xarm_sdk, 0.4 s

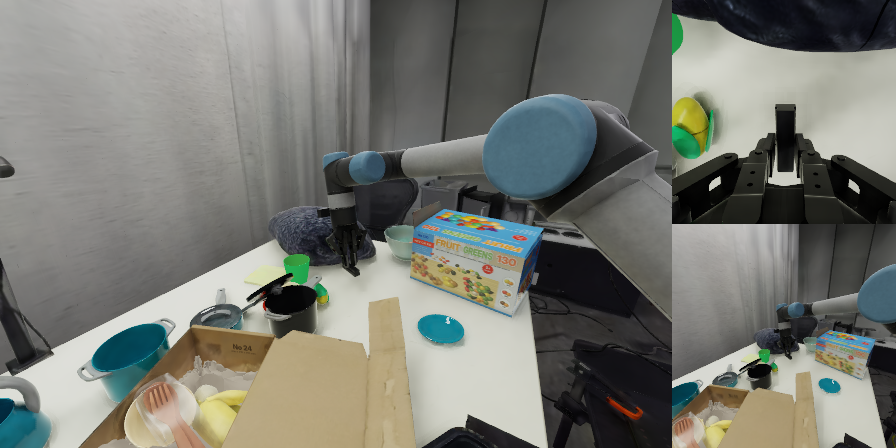R 751 -175 83, -21 11 -97, -47 -88 0, 17. Camera 394 445 444, 51 -79 -33, -84 -54 -2
arm.set_servo_cartesian([751.5, -174.7, 82.6, -180.0, 13.7, -28.1])
arm.set_gripper_position(167)

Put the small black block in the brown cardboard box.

arm.set_servo_cartesian([730.1, -33.5, 136.3, -180.0, 10.4, -32.1])
arm.set_gripper_position(0)
